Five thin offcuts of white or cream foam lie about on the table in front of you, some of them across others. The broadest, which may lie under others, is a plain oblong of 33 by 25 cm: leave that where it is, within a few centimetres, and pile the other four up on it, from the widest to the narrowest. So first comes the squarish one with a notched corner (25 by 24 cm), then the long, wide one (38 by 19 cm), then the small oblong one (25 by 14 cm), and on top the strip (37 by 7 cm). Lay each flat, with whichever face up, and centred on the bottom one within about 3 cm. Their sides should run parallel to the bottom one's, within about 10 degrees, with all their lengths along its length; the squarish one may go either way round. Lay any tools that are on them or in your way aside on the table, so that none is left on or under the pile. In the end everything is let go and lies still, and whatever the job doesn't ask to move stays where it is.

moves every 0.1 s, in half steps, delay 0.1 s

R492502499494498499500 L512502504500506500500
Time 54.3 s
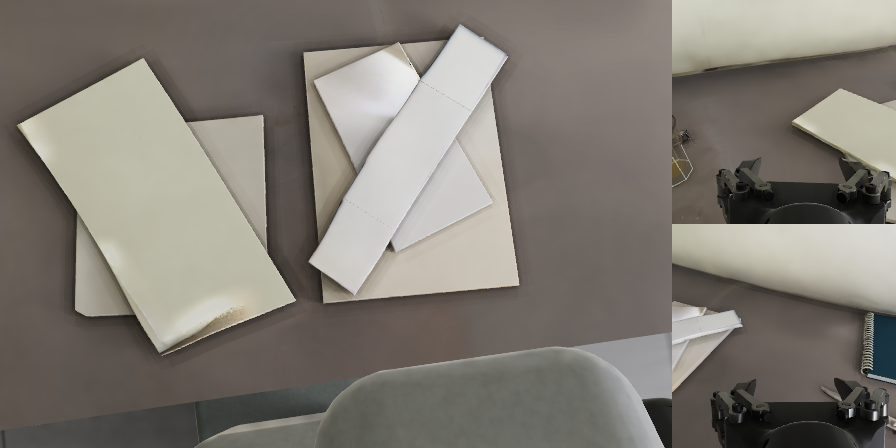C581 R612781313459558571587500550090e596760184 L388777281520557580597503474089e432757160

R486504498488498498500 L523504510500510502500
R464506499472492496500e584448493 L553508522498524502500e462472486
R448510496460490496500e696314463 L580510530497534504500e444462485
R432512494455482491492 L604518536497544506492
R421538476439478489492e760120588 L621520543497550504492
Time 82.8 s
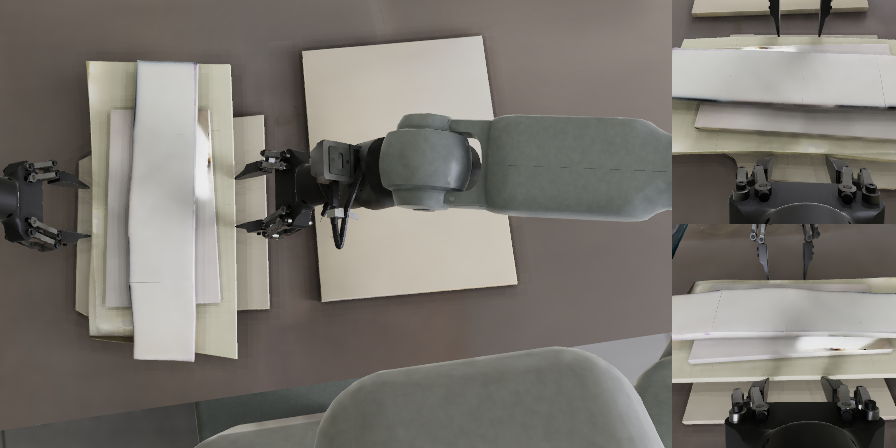C581 R468803303430572497496500600061e610723295 L424803300548588504508500400061e371705216

R489522492 L514528498
R505508495 L498512498e502514498
R521500495e516478498 L483502495e501508492
R549484499e540458490 L456482497
R572474505 L430468497
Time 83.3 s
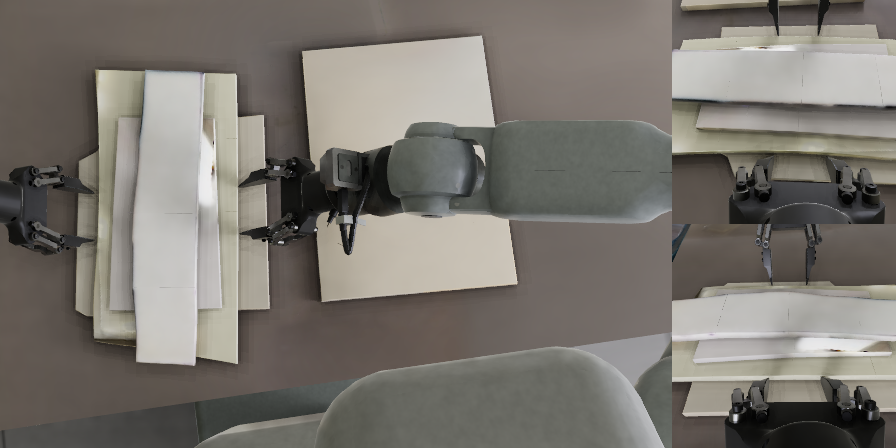C581 R470806301429570496495501600061e611721295 L423808299550587502505500400061e372707217

R564472508 L433468502
R550478506 L451474503
R526490502 L477486503
R512500502 L490494502
R502504498
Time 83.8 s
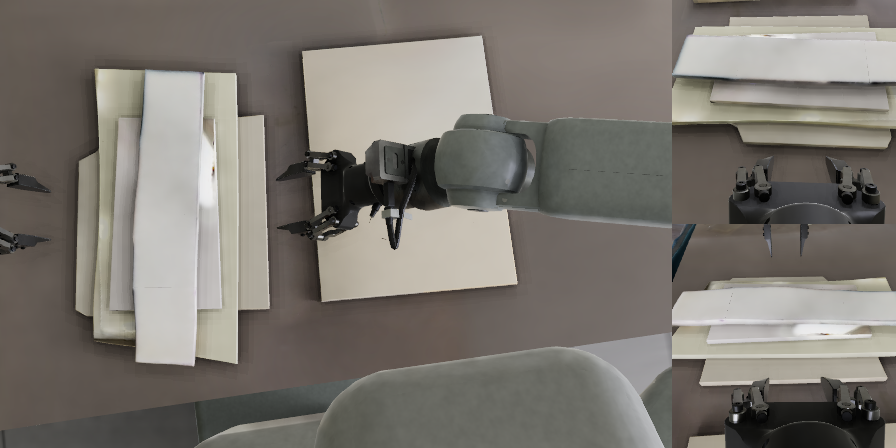C581 R481801302429570497496500600061e620714290 L412802299550587503506500400061e371705214

R502504498
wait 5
R500510500500500498495 L502510500500500500494
R498520500500500498495 L506520501500502500494
R498536498500500500487 L512536500500504500487
R496546497500498500490 L514548498498504500490
R498544498500500498492 L512544498498502500492
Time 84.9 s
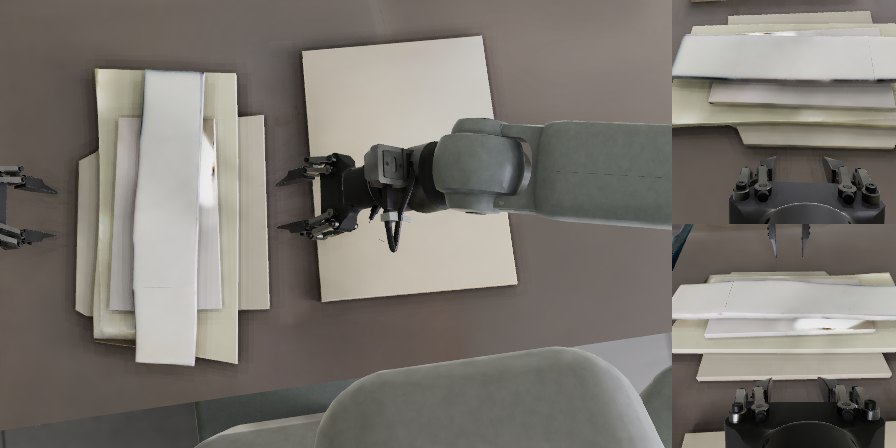C581 R481806302429571497495500600052e619716291 L413806299550587503504501400051e371706216

R492534497 L509534497
R484518496 L512518498
R478508497 L521510497
R474498498 L527502498
R472494500 L527500496
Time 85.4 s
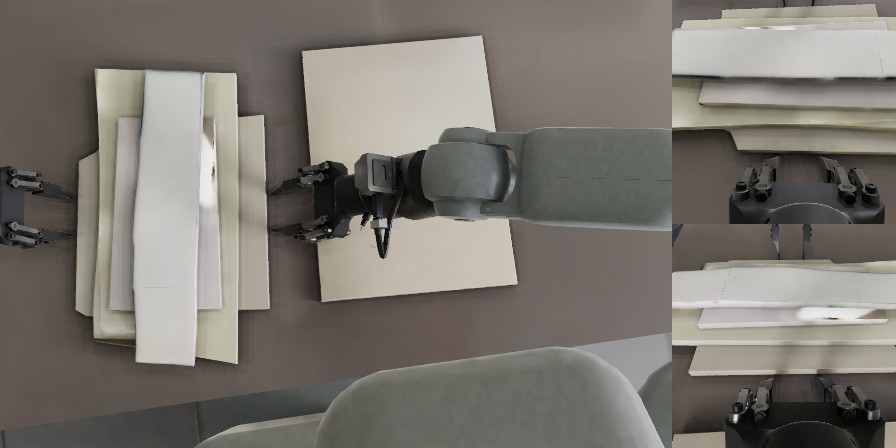C581 R478811301430571497495500600047e616719292 L417811300550587502504501400046e372708218

R482484501 L517492496
R486474502 L514482498
R488450500e503472509 L516460498
R488430502e507462509 L514442500
R487436504 L516450502
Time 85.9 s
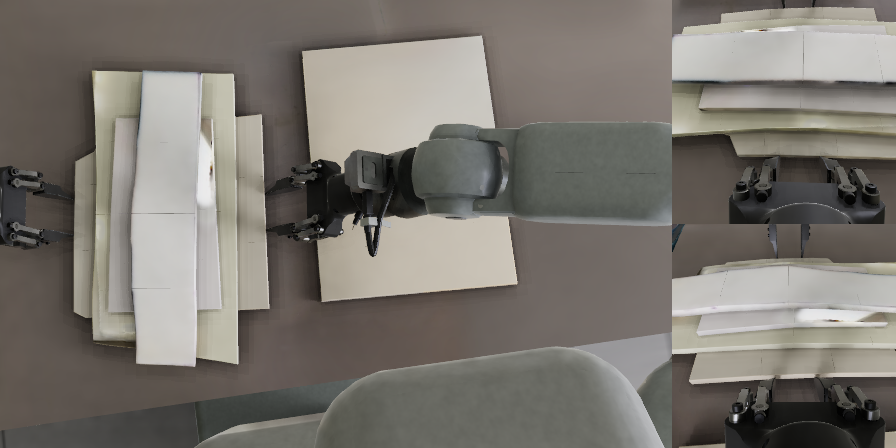C581 R477807301431572496496501600047e615717294 L417806299548587502504500400046e371707217

R489452504 L516466502
R488470500 L516482498
R488478502 L516492498
R488486500 L516498498
R488486500 L516498498
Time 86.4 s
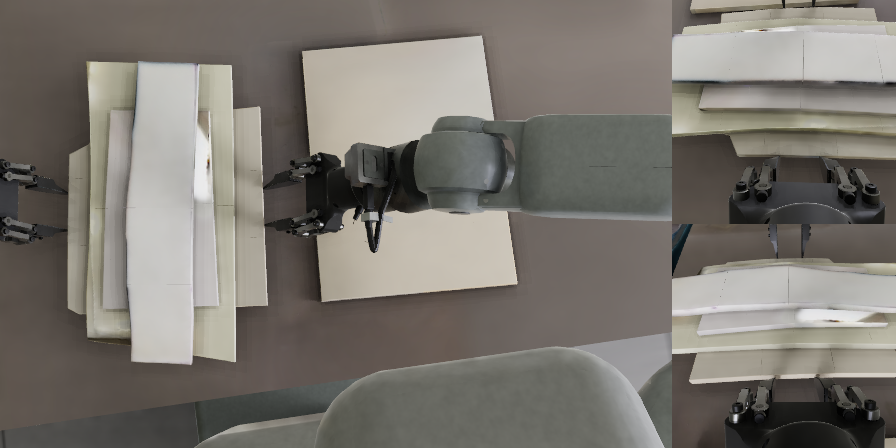C581 R477801302431572497496500600047e616713294 L417801299548587502504500400046e371705215

R488486500 L516498498
R488486500 L516498498
R488486500 L514498498
R488486500 L514498498
R498484502 L526496500
R507484505499498504500 L536496501
R534482513 L562494507499500496500
R556482521501498504500 L585492513501500494500
R587484527502496502500 L614488519502500490500
R603482530 L631488520500500490500
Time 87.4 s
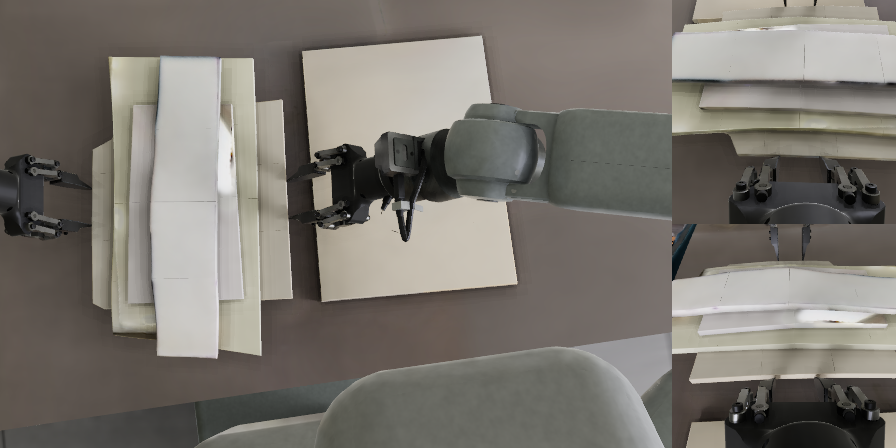C581 R487800304431572495493501600047e623709288 L427800301549587503507500400046e372707218

R614484536502498502500 L642488522502500490500
R616484536 L645486520502500488500
R616486534500498502500 L645486518502502488500
R616488534499496504500 L643488518502502488500e528562553
R616490536 L643490518502500488500e534568556
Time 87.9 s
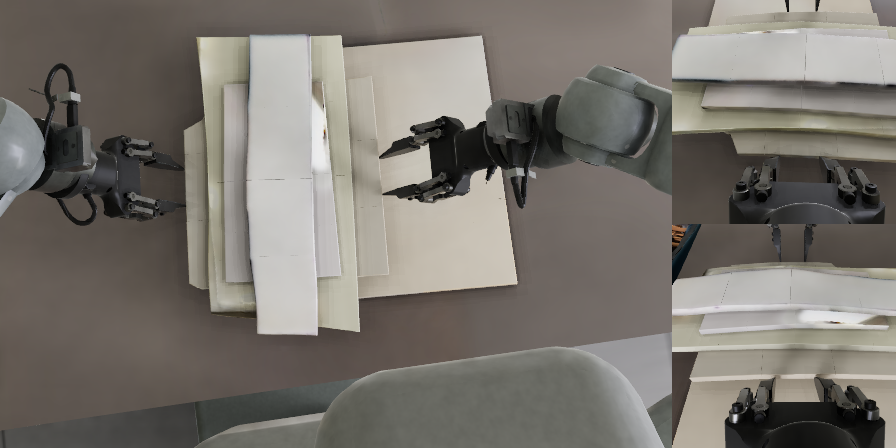C581 R517798312431572492490501599047e638701272 L457799307554584505510500400046e375715229

R616492536502498502500 L645492520502498488500
R606492532 L635492516502500490500
R601492529500498502500 L629490514502500490500
R576506522 L604504508499502492500
R554520518502498502500 L582518504499502494500
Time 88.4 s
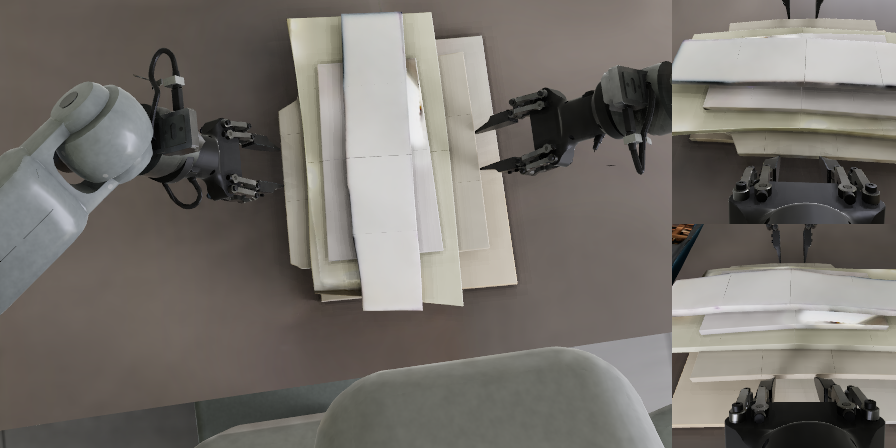C581 R546798319431572491488501599047e644697261 L486799313558581508513501401046e384728242

R521532507 L549536499
R502538500 L531544495
R488530498 L515536492
R486522498 L513524492
R498510500 L499512494
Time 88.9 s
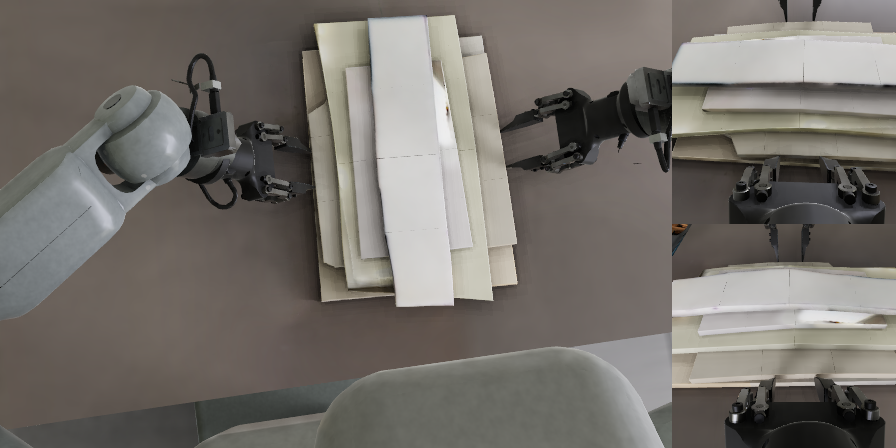C581 R553806321431572491487500599047e643698262 L493807314559580508513500401046e388734246

R512502502 L487504492
R520486503 L479490493
R525476506 L475478494
R538454514501500494508 L464454497500500502508
R550438516502500488508 L450440496501500506508
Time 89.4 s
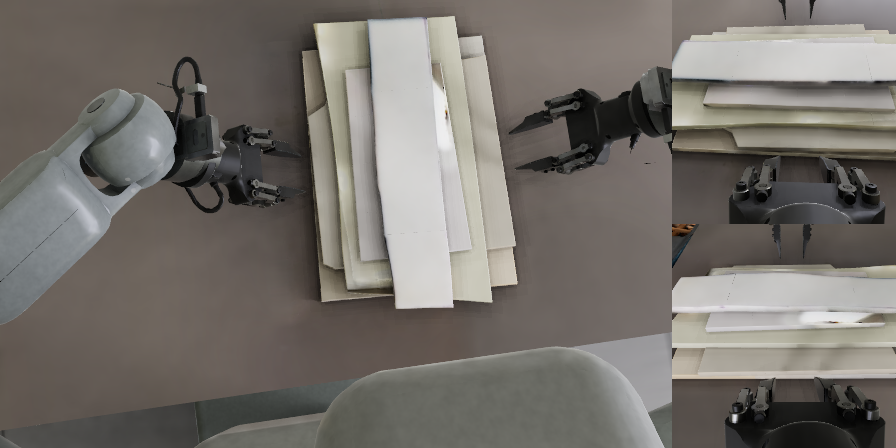C581 R557805320431572489486501599048e644698260 L489804312560580507512499401047e386731243

R565442522507502481524 L432448496500500510524
R578454522508502475520 L423462490500500514520
R572464517506502477526 L424474493500498514527
R560468517505500481517 L434478494500500512517
R541478512504500486515 L454486497498500510514
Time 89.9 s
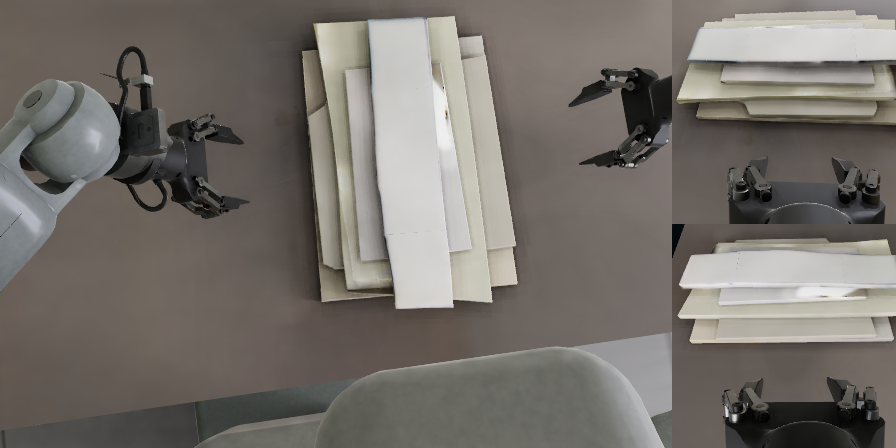C581 R574795323446584491486502599079e647694251 L472794311552585506512500401078e379721238

R525484512503500490507 L472492500499500506507
R509490505 L488498496
R501494504 L494502497e496488501
R498496502 Le497490504
hold
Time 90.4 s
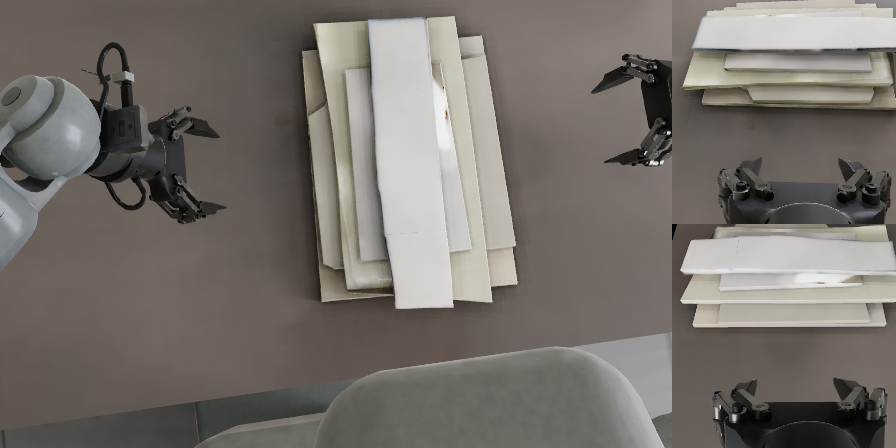C581 R579793324451587492486501599089e648694249 L467792310549587506512500401088e377718236

hold
hold
hold
hold
hold
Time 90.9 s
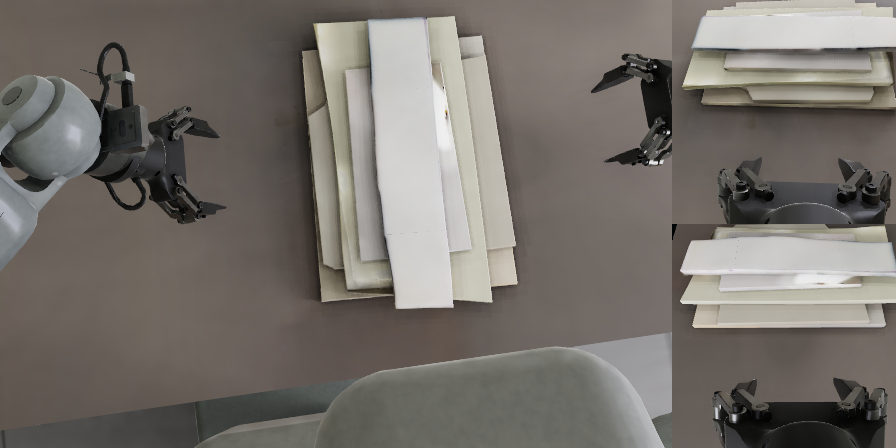C581 R579792325451587492486501599089e648694249 L467792310549587506512500401088e377717236

hold
hold
hold
hold
hold
